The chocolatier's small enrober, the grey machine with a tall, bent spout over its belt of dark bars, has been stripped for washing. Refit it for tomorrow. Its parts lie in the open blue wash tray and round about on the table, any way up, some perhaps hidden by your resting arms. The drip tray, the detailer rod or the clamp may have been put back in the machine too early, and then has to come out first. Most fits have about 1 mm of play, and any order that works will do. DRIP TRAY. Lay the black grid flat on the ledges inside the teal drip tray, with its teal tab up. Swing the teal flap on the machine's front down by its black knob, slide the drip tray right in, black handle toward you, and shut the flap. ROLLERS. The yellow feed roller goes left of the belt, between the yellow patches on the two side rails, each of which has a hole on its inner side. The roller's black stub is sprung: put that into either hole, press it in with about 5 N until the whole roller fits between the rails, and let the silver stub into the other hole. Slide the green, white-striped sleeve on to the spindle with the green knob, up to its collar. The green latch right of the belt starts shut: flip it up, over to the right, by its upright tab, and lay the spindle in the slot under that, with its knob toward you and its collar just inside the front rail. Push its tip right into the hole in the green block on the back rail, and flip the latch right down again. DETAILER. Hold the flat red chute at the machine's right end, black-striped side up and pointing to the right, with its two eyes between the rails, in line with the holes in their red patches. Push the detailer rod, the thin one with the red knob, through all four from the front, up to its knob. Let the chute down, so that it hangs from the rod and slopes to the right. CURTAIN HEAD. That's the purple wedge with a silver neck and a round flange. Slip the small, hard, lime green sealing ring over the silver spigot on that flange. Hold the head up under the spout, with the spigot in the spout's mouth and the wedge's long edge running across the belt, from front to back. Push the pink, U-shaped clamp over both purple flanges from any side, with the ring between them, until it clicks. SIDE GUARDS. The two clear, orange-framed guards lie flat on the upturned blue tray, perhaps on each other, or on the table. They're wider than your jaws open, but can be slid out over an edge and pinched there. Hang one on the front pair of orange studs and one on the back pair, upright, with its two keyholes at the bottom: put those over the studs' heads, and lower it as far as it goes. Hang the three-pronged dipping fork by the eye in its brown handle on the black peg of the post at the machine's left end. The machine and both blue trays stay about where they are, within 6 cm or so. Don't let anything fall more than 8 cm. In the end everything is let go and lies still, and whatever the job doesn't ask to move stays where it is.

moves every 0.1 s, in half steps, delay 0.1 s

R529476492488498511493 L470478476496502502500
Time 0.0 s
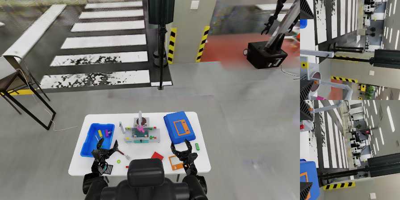C551 R546766371474502597595517525104e559753224 L418765373518510598598493483105e429762227

R555454485479496524493 L439458454492502504500
R550444479475490516485e603460489 L421444445489502507495e423464459
R534458476468484508488e628452499 L424446442488502508495e411456458
R505480471465476493484 L426450439486504512491
R488492473467474484489 L428452436483504509493
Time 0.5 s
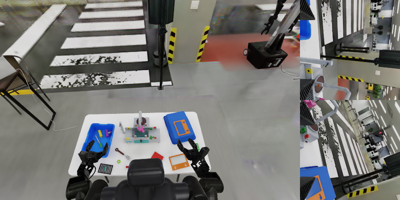C551 R553759365460528587588538529085e581745227 L400753357521522595598494480099e414753220

R470504474470472476487 L435452433479504511489e427446470
R461510479476470469491 L442456431476506514492e421436471
R446518478482470465491 L467474436472508516487
R439522480486472463495 L485486445469506516490
R425532479487472462500e573466601 L523508462470508515486
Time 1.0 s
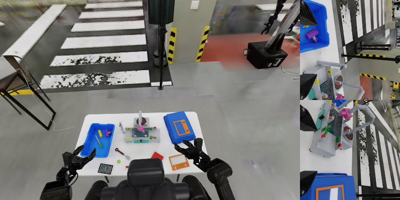C551 R542764359453555569588522543072e601737244 L392746342523545586597497475084e399744217

R419536479490472461500e570460621 L545524475472508516490
R410542475493472464500 L573540489474510513490
R406546477496472463500 L583544502479508511494e444488548
R440528483496482479500 L591550511482508506500e444488555
R479510494499492492500e503490538 L590556512482510506500
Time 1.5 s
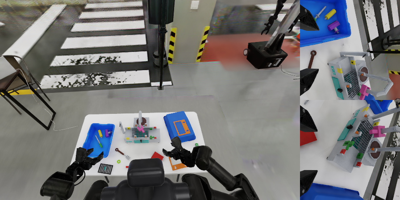C551 R523773354459573555580499560071e613729270 L408757340521565573596502471072e385738226

L592556519486508504500
L593556520488508503500e438456558
L595560519487506500500e437446567
L594570513485506503500
L559542503489506501500
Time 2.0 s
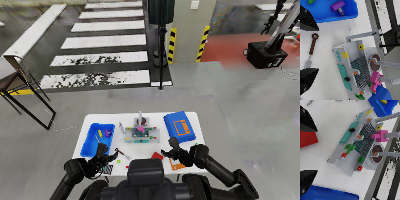C551 R523773354460573555580499560071e613728274 L431771347520573565595503468071e373732241

L521516496496504499500
hold
hold
hold
hold
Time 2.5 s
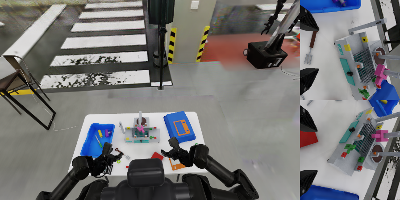C551 R523773354460573555580498560071e613728274 L433773346521574564594502466071e370730247

L482514516500492500500
L460528535502484501500
L453532540500482503500
L457534538500482500492
L454534542500480500492
L456534539500480500494
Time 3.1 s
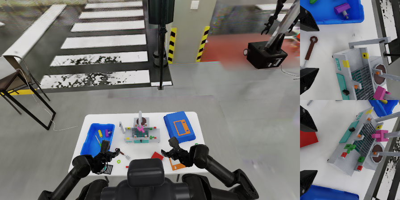C551 R523773354460573555580498560071e613728274 L421781357509574567599503483065e371733249

L455532541502482501494
L454534542502480501495
L456532539502482501500
L456532539500482500495
L454532542500480500500
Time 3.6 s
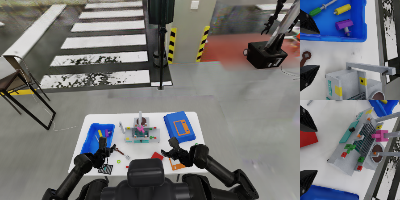C551 R523773354460573555580498560071e613728274 L409790367497573568600504500059e373738253

L455530541502480501500
L455530541502482501495
L454534542502480501500
L456530542502480501500
L458532541500482500495
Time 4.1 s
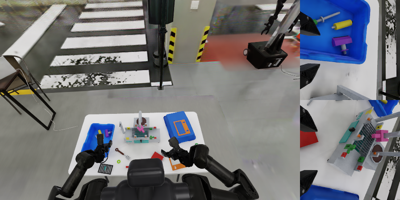C551 R523773354460573555580498560071e613728274 L398798378484572567598505517053e378744260

L452532544500480500495
L455530541502482501500
L458530541502482501500
L456532542502480501500
L459528539502482501500
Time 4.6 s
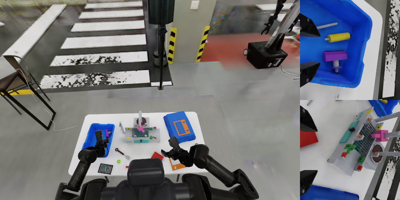C551 R523773354460573555580498560071e613728274 L387806387473571565594506533049e383749267

L476518524500490500500
L479514519500492500500
L478514521500490500500
L479514519500490500500
L484510518502492501500
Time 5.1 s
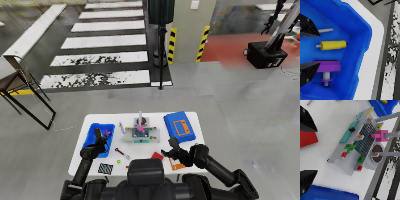C551 R523773354460573555580498560071e613728274 L381810393467571562591506541049e387752273

L486508512
L490508510500496500500
L488508508
L490508510500496500500
L488506508500494500500
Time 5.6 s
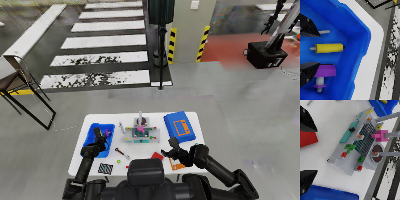C551 R523773354460573555580498560071e613728274 L378812395465571561589506545049e388753276

L493504509
L496502505
hold
hold
hold
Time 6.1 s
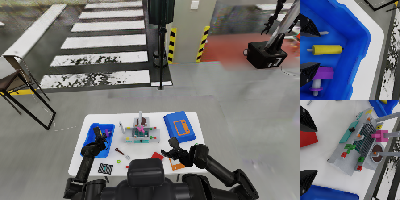C551 R523773354460573555580498560071e613728274 L376813397464571560588506546049e390754279

L491520518500498500500
L482534532
L486528524
L488520521500496500500
L488520521
L492522519
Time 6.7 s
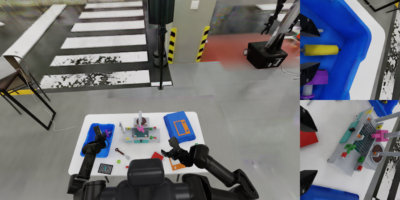C551 R523773354460573555580498560071e613728274 L373820403463571560588506548049e392754283

L490516515
L495508509
L495506506
L494508508
L494512508
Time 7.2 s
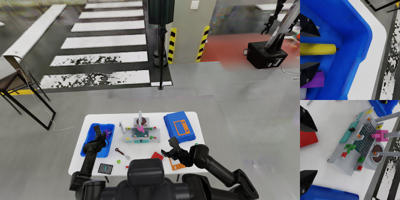C551 R523773354460573555580498560071e613728274 L372823405463571560588506548049e394754287

L495510509
L495510509
L495506506
L498504503
hold
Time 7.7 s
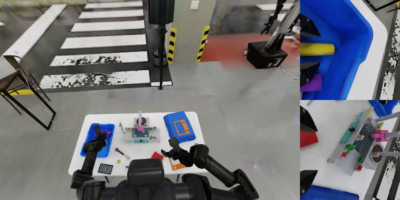C551 R523773354460573555580498560071e613728274 L371824407462571560587506548049e395753289

L501502498498500499460
L501502498498500499460
L500502497497500500461
L498504496497500500478
L500504497500500500478
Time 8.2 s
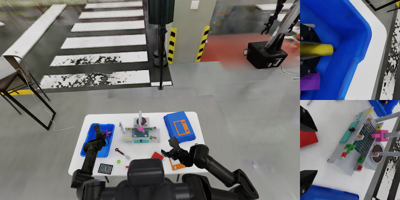C551 R523773354460573555580498560071e613729274 L371824408463571560588506548024e395753290

L500504497500500500478
L500504497
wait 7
R484504485510496510495 L501472496
R468510470519492518496 L504442495
R461518446517490521493 L514426496501502498490
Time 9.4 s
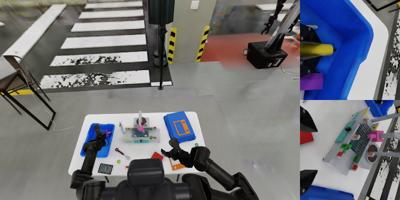C551 R519774352452563562578497563068e612729264 L372819405463573558588506548024e393753288

R461516446515490522495 L527422491501504496490
R474516459506494515500 L521452493
R477518461504494511500 L527460491501504496490
R474508472514494514500e503472464 L544460476498506493490
R475518465509494515500e500476467 L547454479499508492490
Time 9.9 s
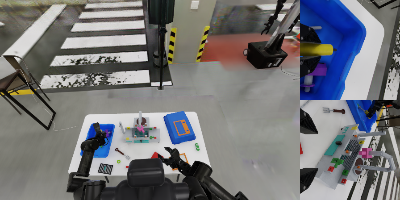C551 R512775345441547566574498568064e610727245 L381808400470576557590503543024e391752284

R476524463507492513500 L546460480499508492490
R475516467512494514500 L552460480499508492490
R476518466510494516500 L555462482499508492490
R486514479504496508500 L560466486497510490490
R499512492 L564468487496510489490
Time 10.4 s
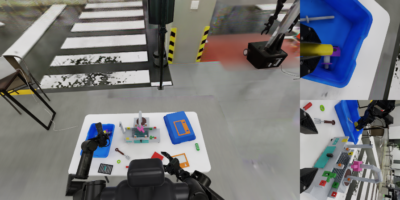C551 R507778339433535566570499571064e608726240 L394802394479581555593499537024e391753282

L563466488497508490490e520512511
L563466494497508490490e522510515
L568470495497510488490
L565472498497510488490
L567478499496510489490
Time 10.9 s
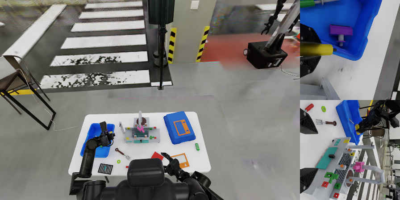C551 R507778339433535566570499571064e608726240 L410797389492585551595492529024e395755285

L572480503496512489490
L569482503496510489490
L569486509496510489490
L571492513494510488490e501486531
L564492512496510489490e494482531
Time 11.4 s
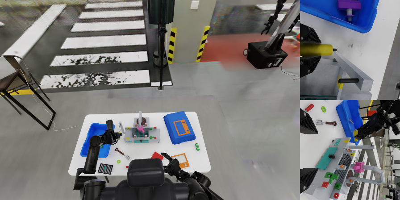C551 R507778339433535566570499571064e608726240 L431795390507589546597482519024e399755291

L533492510498506496490
L527496514498504496490
L530498516498504493490
Re505496509 L534498515498504493490e495486519
Re505496509 L526496513501502496490e490484515
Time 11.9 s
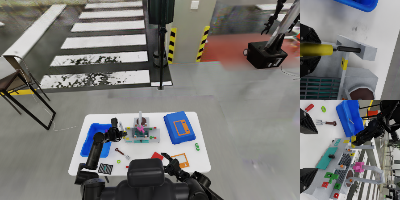C551 R507778339434535566570499571064e608726240 L438796391514590542596478516024e399753296

L517496511501502498490
L513496510500502497490
L514494511
L515494510500502497490
L517494508e496488512
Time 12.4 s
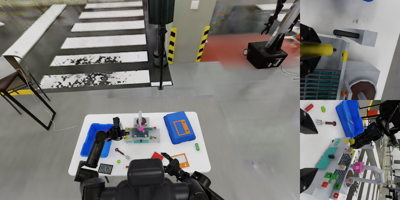C551 R507778338433535566570499571064e609725241 L442797393516590541596477514024e399751298

L513494510500502497490e491488511
L504492508
L499492507
L501492506
L499494504
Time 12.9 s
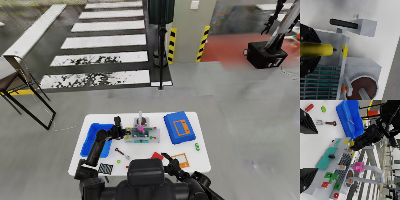C551 R507778338433535566570499571064e609725241 L444797393517590540596476513024e398749300

L499492504
L499492504
L501494506
L500496503
hold
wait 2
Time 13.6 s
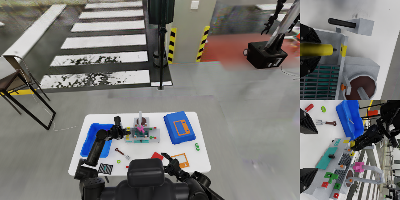C551 R507778339433535566570499571064e609725241 L444796394517590540596476513024e398749300

hold
L498504506504498501490
L497506513507498501490
L499506507
L501506506506500499490
L501508508508500499490
L499510507507500501490
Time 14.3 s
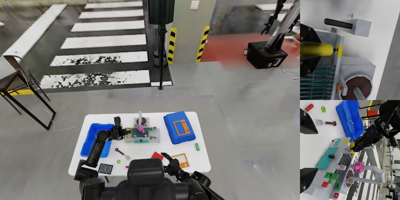C551 R507778339433535566570499571064e609725241 L444798396517587546596475512024e398750299

L498506509
L499502507
hold
hold
hold
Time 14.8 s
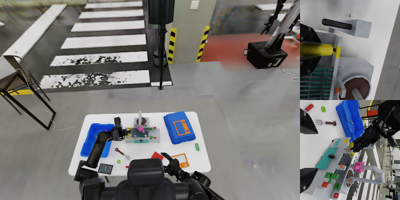C551 R507778339433535566570499571064e609725241 L443799398517586549596475511024e398752296

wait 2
L500504503510500500490
L500508503517500501490
L499508502517500501490
L499508504516500500490
L499506504516498500490
L499506502517498501490
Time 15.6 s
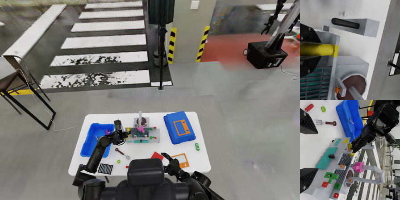C551 R507778339433535566570499571064e609725241 L443801399516578560596474508024e397754290

L497506500517500501490
L498506499517500501490
L500506497517500501490
L498506496516500500490
L498504496508500499490
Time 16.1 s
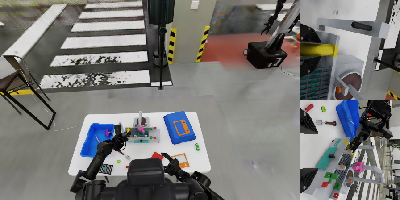C551 R507778339433535566570499571064e609725241 L443802399516568571596474503024e395756282

hold
L498500496
L498500493
L499498492
L499498492
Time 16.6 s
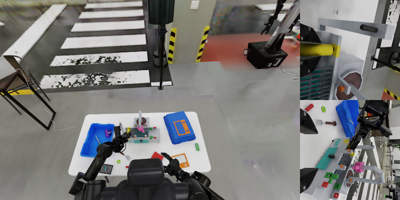C551 R507778339433535566570499571064e609725241 L443802398516567572596474503024e395757279

L499500494
hold
hold
hold
L498500499500500500514
L498500499500498500514
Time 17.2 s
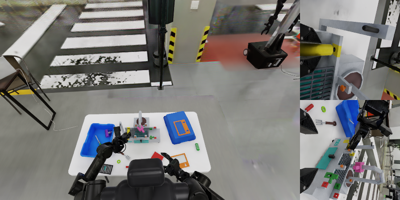C551 R507778339433535566570499571064e609725241 L443802397516567572596474503024e394757278

L500500500500498500512
L501502498500500500505
hold
hold
hold
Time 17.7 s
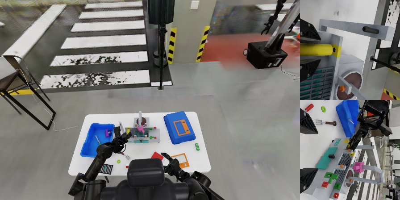C551 R507778339433535566570499571064e609725241 L443802397516567573596473504036e393756277

hold
L497486485
L494470469
L489456453
L486450443
L492470465
L496492489
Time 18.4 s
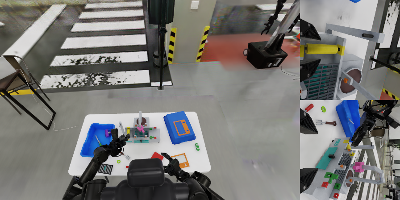C551 R507778339433535566570499571064e609725241 L441793388516567573596473504036e389754271

hold
hold
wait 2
R523496516497510500500 L514490476496504502507
R546492532493520499500 L528482451493508505507
R554488535493524499500 L536476445496510505506
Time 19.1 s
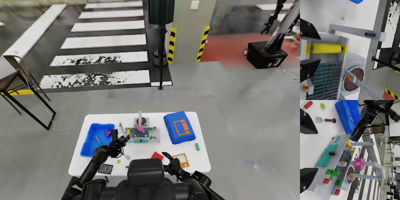C551 R512778342438537569575501566064e609725240 L444791383516569570597475502040e388754270

R555486536493524499500 L538478443495510506510
R557488535491524498500 L539480441492510507508
R554486535492522497500 L539482444493510505506
R553486537494522498500 L542486447493512505511
R556486539494522498500 L546490445492514507510
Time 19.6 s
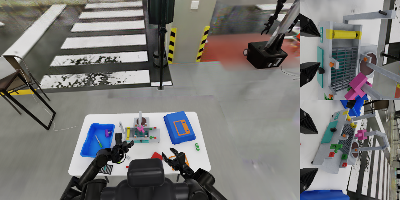C551 R526775351455544578587505548064e607725237 L453787368518574564598481495051e387753269

R554486538494522498500 L547488448492514507507
R556482539494522498500 L550492450492514507513
R556482539494524498500 L555496449492514507511
R555482541495524496500 L554498451491514505508
R553484539496522499500e507512526 L559502455489516507515
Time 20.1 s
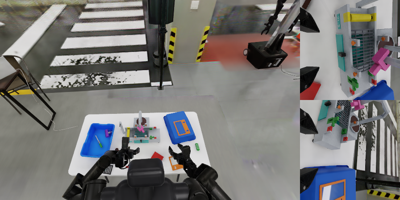C551 R542773361474551582596507526064e606728239 L466786353520582554598487484069e391755276

R557482540496522499500e511510531 L559508458490518510513e514498550
R559486539492522497500 L561510459491518508510e509492553
R531490525497512498500 L556518468490516510517
R508492512 L559528470487518510514
L560528473488518508510
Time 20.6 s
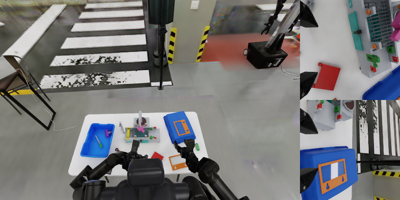C551 R550771367485554583599507514064e607731244 L480790344520588543595492471089e395754287

L555532482491518511514
L557540489490518513510e534480573
L553540491490516510508e543484565
L548544500490516510505
L545552508490514510500
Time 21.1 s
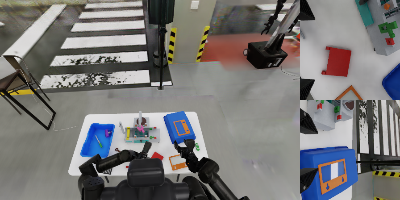C551 R550770367484554583599507514064e607731244 L493800340518593532591497458104e402749303

L543548511491512508500
L525528507496508505500e519472543
L518522509498506503500e511466544
Re506490502 L510526516498506506500
Re508488503 L513526513496506505500
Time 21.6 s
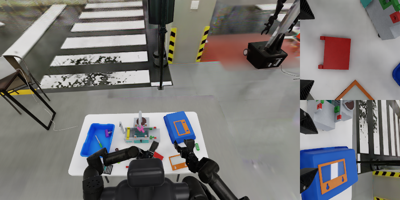C551 R550770367484554583599507514064e608730244 L501810343516596525587499450104e411745313

R501504498 L514522508498504503500
L511516509498502503500e513478526
L511514506e510474529
L506510512500504503500
L507512508
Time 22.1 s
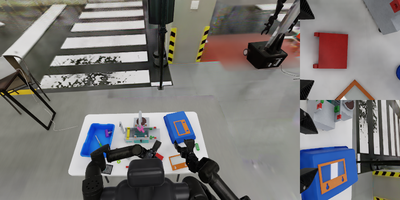C551 R550770367484554583599507514064e608730245 L503813344515596522586499448104e414743317

L506512505499504502500
L506510505
L505504504e507486513
Le503486512
hold
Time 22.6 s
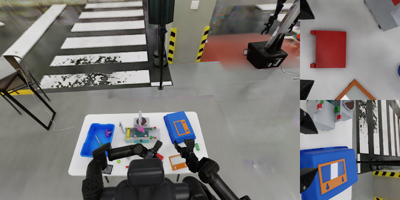C551 R550771367484554583599507514064e608729245 L504815345514597521585499447104e416741319

hold
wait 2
L503526505
L505546509
L501542506
L502534501
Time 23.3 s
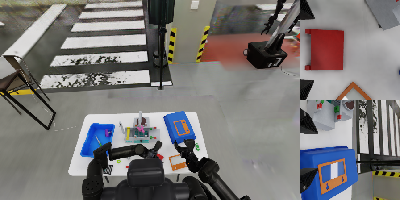C551 R550771367484554583599507514064e608729245 L505821346515597522585499447104e418742319

L505530504
L503530502
L502524504
L500520503
L500516503
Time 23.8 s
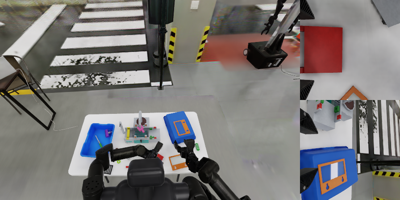C551 R550771367484554583599507514064e608729245 L506827347515597522585499447104e420743319

L502516501
L503516502
L503516502
L502510501
L500504500
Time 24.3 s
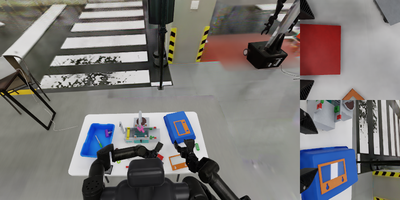C551 R550771367484554583599507514064e608729245 L506830348514597521585499447104e421744318

hold
L500502500502500501460
L500502500502500501460
L498502499500500500460
L500500500500500500460
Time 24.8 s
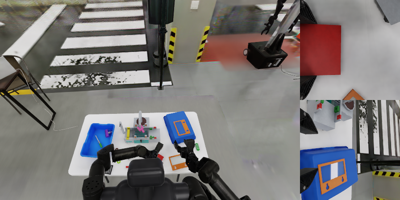C551 R550771367484554583599507514064e608729245 L507831348514597522585499447090e421744318

L500500500500500500460
L497500500500500500460
hold
hold
hold
